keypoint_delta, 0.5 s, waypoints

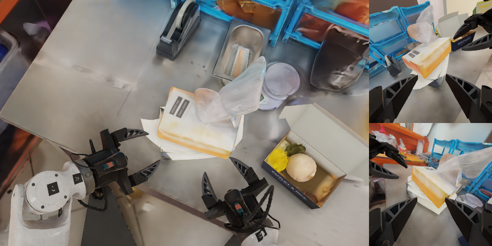R 82 915 205, -38 34 86, 85 -24 47, 65. L -81 911 255, 75 45 48, 39 28 -88, 74. Camera 1028, 0 94 33, 100 0 0

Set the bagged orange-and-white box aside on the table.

R503503514505500503498502498 L509502513498499504502501496
